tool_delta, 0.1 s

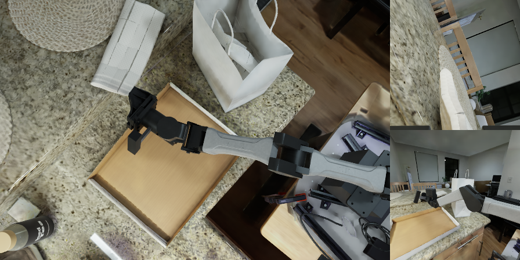R -179 907 241, -83 2 56, 19 -93 32, 8. Camera 1066, 0 99 13, 100 0 0

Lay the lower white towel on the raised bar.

R447494507503495476492
